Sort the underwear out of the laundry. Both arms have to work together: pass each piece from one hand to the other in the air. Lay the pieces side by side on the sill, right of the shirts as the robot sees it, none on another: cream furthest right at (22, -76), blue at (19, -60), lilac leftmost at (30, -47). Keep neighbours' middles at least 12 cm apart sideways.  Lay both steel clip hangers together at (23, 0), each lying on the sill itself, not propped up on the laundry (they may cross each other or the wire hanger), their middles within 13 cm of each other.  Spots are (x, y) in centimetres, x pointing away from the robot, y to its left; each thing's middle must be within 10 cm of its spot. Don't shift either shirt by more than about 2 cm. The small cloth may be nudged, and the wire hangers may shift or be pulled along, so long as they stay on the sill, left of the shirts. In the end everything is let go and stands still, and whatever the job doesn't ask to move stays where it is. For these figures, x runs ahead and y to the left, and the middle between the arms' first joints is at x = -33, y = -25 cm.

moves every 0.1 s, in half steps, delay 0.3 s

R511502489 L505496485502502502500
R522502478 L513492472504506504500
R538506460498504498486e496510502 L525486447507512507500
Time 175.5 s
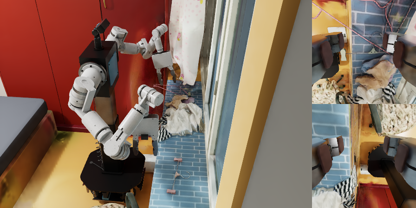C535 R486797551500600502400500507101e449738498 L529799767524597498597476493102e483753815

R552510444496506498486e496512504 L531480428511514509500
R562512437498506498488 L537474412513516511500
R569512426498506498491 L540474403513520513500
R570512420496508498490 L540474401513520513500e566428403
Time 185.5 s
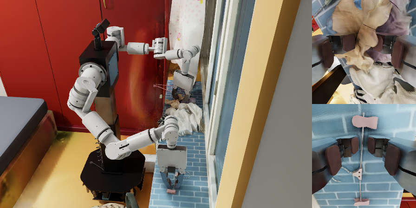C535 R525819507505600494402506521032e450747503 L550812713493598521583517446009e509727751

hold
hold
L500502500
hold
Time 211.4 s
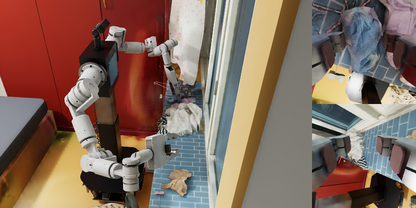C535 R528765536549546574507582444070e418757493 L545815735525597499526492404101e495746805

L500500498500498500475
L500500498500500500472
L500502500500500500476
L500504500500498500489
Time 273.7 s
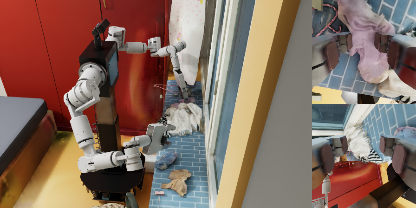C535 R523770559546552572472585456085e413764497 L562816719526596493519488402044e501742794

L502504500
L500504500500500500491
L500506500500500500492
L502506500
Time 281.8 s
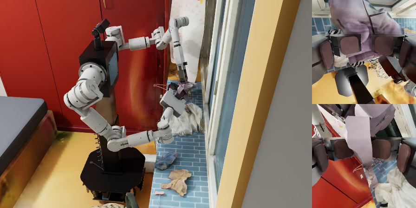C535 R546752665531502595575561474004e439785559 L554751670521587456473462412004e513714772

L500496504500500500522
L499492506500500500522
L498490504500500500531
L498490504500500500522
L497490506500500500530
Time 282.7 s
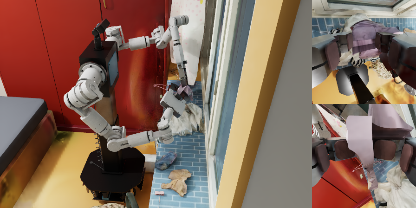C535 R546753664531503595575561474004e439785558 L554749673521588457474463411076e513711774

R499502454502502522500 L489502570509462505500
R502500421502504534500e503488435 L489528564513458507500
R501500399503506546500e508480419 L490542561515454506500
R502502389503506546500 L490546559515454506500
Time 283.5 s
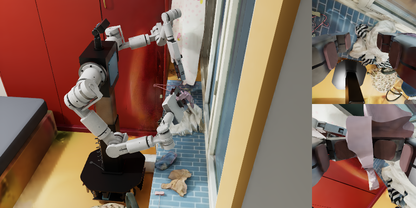C535 R546753637531513594539589474004e442780539 L549752701528594483525476406075e513707775

R511518398503508548500 L488548558515452508500
R518540408490506537500 L490552557515454508500
R529556412478504524500 L490554555515454508500
R537572428471504515500 L490564557518454502494
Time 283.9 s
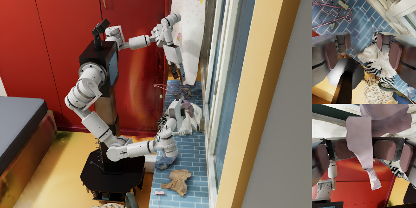C535 R546755614529523593501597476004e447770524 L547762715525597505560489421075e513710771

R540588443467504508500 L490572559522454496494
R539592452466502506500 L490578559522456496494
R538592458468502505500 L492582557522456496494
R520580476480502504500 L492582555524454496495
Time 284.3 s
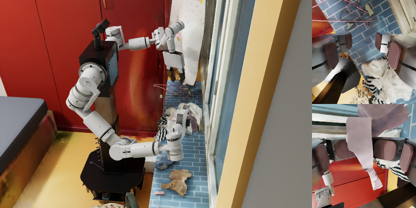C535 R553771599527545585488589457004e453760517 L545776728518595526585499447067e513716766

R503574492492500503500 L492582553524456496500
R482568502 L491578551520458498496
R464558504 L491572549520460498500
R462552500 L492552535516472498500
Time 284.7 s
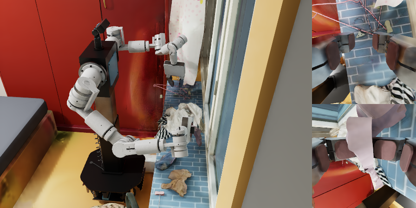C535 R558789592526559576485581443004e454757516 L544793740509588546598501480053e511725761

R464546498500498500500 L492536523510482499500
R471542493498496500500 L497518510504490500500
R477542490 Le493518493
R481538490498496502500 Le491520495
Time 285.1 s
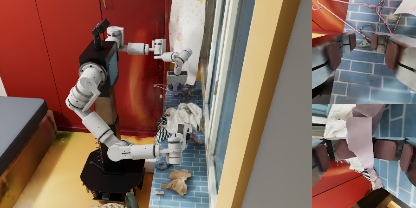C535 R550802593525559577486580442004e447763516 L542805748498582557600501503047e508732757

R483536490 L496504498
R493520493
R498506498
hold
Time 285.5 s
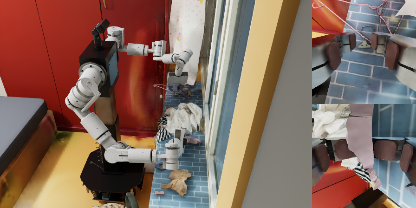C535 R547808591523560576487580441004e445765515 L543806749497582557600500504047e508734755

hold
hold
hold
hold
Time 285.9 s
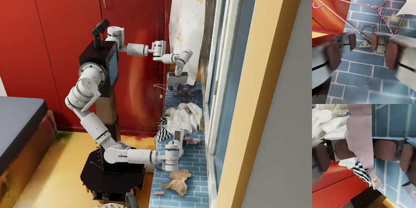C535 R546810591523560576487580441004e444765515 L542806749497582557600501504048e507734755

R498498498496498500524 L501510510500498500493
R498496496494498503524 L500520520500494500493
R500494496494500503531 L499526526500492500494
R500494496492502503522 L501528528500492500494
R500496496492500501529 L500524520
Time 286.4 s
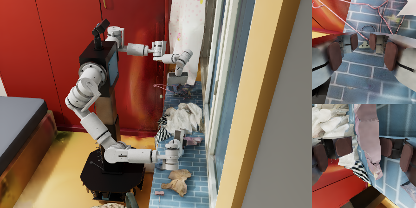C535 R546809591522562575487578439031e445765515 L542807751496582557600501506039e507735757

R500496496494500501526 L499522510
R499492494483500506510 L501520506e490524497
R499488490471500509500 L498520504e487526495
R501480490465500508500 L496514498
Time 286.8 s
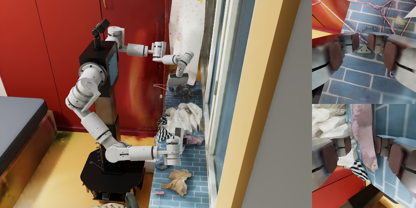C535 R546808590521566572486575435077e448761514 L543813754494582557600501509031e506739760

R499480488463500510500 L500504498
R501472488465498510500
R501464486467500508500
R495434470467502508500
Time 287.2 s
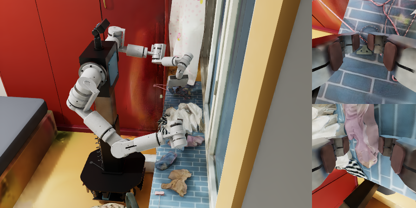C535 R545806586515584552480555419077e458751515 L542816755494582557600500510030e505742759

R487408457467500510500
R481434430483520506507
R469468431502538502507
R461494394502544502506
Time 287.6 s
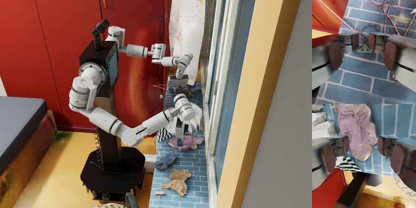C535 R543794577508596527475528407078e469740519 L542816755494582557600500510032e505742759

R460500392502544502508
R458502392500544502505
R458502392500542502508
R458504392500542504506
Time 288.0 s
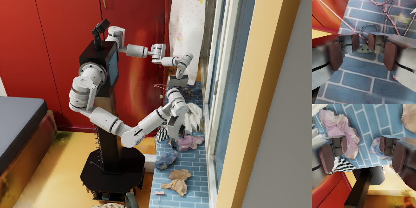C535 R535790559515596525448529419086e466742516 L542816755494582557600500510029e505742759

R458504392500544504507
R460504392502544502506
R462504391502544502500 Le496508496
R466512391499540506500 Le496508496
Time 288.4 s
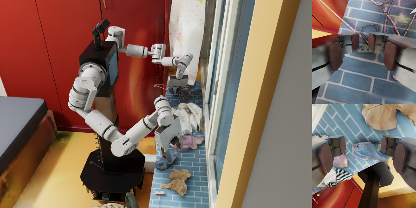C535 R526790536520596520425528441097e454745505 L542816755494582557600500510032e505742759

R470520390495536509500
R479526392493532511500
R483530391491530513500
R485534393492528515500
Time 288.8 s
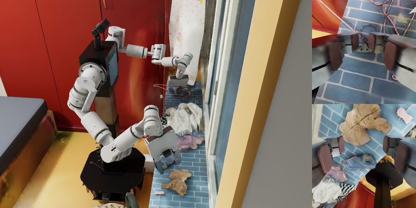C535 R519793512521597512409524466100e444746497 L543816755494582557600501509032e505742759

R487534393491528513500
R489534393491528513500
R487534395492528515500
R488532403493526513500
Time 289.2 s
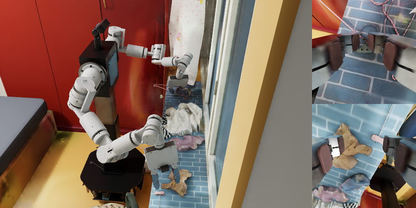C535 R515800489512599502402513485100e441742493 L543816755494582557600500510028e505742759

R491528410493524511500
R493520436495518509500
R496512460497512506500
R498506482e499482494
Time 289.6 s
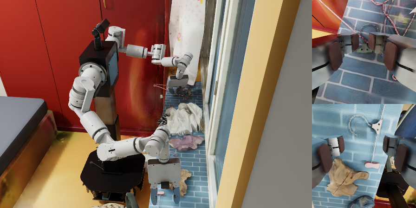C535 R513808467502600495400502505100e443737492 L543816755494582557600500510032e504742759

Re493490493
R498500496
hold
hold
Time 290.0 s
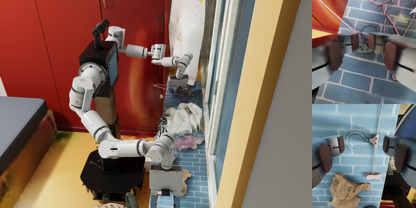C535 R512809462499600493400499510100e444733492 L543816755494582557600500510031e504742759

L500502500
L500504500
hold
L498504500
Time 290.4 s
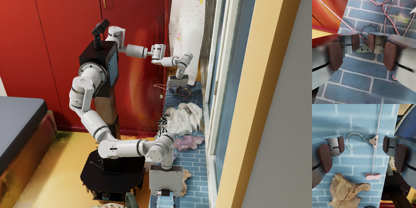C535 R512809462499600493400499510100e444733491 L543816755494582557600500510029e504742759

L500506500
L500504502
L500504500
L500506500
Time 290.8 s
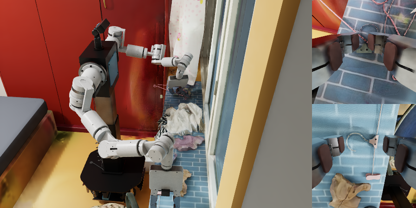C535 R512809462499600493400500510100e444733491 L543816756494582557600500510031e504743759

L500500500
L500500500
L500498500
L500496500
L500496502
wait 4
L502500496
L501500492
L499502490
L501502488
L502500482
L503500476
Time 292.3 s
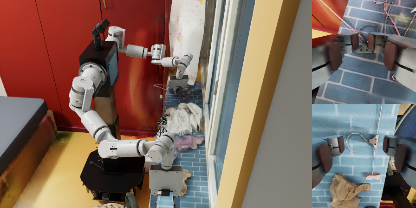C535 R512809462499600493400499510100e444733491 L543816755494582557600500510031e504742757

L502500484
L502500484
L505500475500504500500
L507500471500506500500
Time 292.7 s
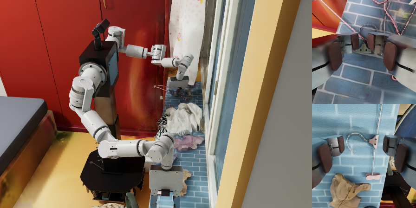C535 R512809462499600493400499510100e444733491 L543816750494582557600501510031e504741753

L507500473500506500500
L507500473500506500500
L507500473500506500500
L507500473500506500500
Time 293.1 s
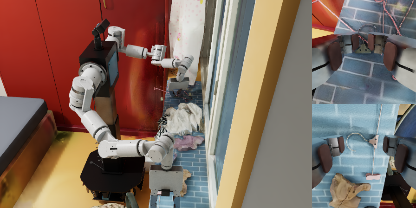C535 R512809462499600493400499510100e444733491 L544816745496582557600500507031e504740749

L507500473500506500500
L506500481
L504498483500502498500
L504500481500504498500
